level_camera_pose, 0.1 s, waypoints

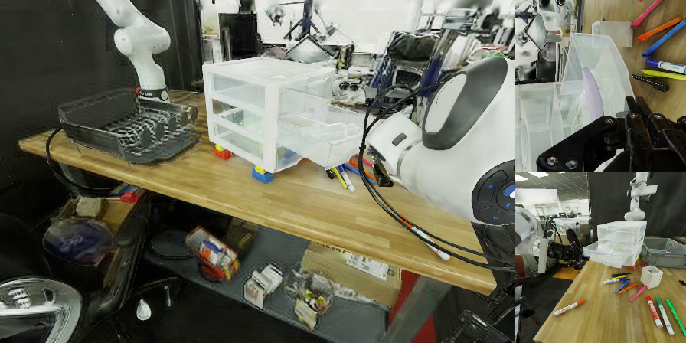R 273 267 508, 9 37 92, 0 93 -37, 0. Camera 445, 1 54 84, 100 -1 0
R568567377509537592500593463000

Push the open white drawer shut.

R553569390507534594498594466000
